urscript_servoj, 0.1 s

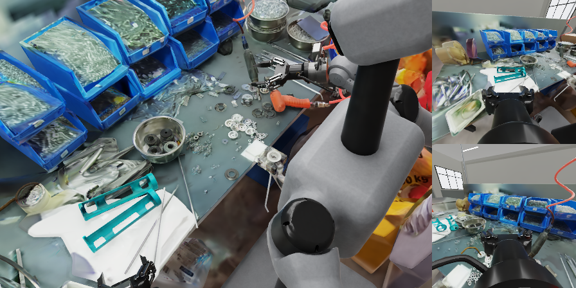R joints -98 51 69 133 43 -32 -25, 435 -289 192, 88 39 -29, 42 -91 6, 88. L joints 136 -50 -109 -123 -57 31 49, 300 426 176, 74 -36 -57, -42 -91 3, 88. Camera -71 542 1016, 39 -49 -78, -78 -62 0
servoj([-1.7045, 0.8909, 1.2077, 2.3146, 0.7469, -0.5555, -0.4369]) # right
rq_move(0) # right
servoj([2.3745, -0.8665, -1.9059, -2.1497, -0.9869, 0.5468, 0.8558]) # left
rq_move(0) # left

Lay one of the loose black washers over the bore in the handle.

servoj([-1.6910, 0.7369, 1.1683, 2.2947, 0.8012, -0.5275, -0.4458]) # right
